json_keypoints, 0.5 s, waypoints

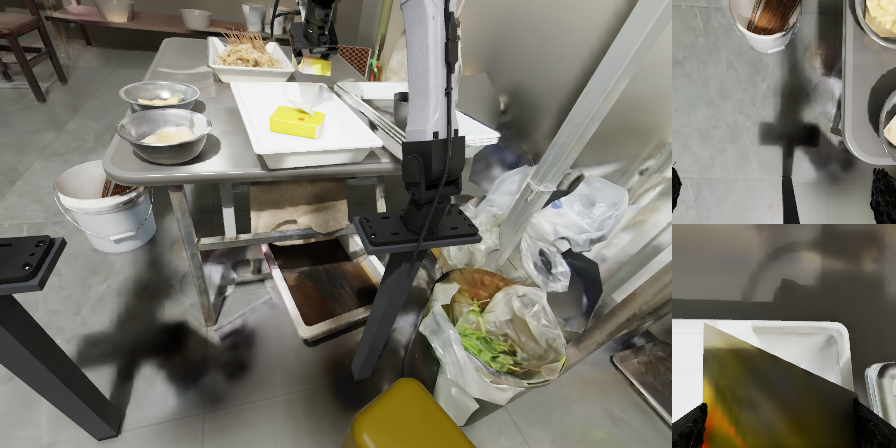R 533 -220 140, 63 -6 -77, 6 -99 13, 63. L 271 358 312, 45 0 -90, 2 -100 1, 94. Camera -334 -31 342, 71 -28 -64, -26 -96 13
{"right": {"points": [457.8, -212.4, 233.4, 530.8, -178.8, 135.2, 535.9, -260.8, 145.8]}, "left": {"points": [217.8, 358.0, 419.7, 272.7, 301.2, 312.8, 269.9, 415.1, 311.6]}}

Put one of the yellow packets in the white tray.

{"right": {"points": [462.1, -208.9, 197.7, 528.0, -186.6, 92.4, 529.9, -263.6, 106.4]}, "left": {"points": [217.8, 357.9, 419.7, 272.6, 301.1, 312.9, 269.8, 415.1, 311.6]}}
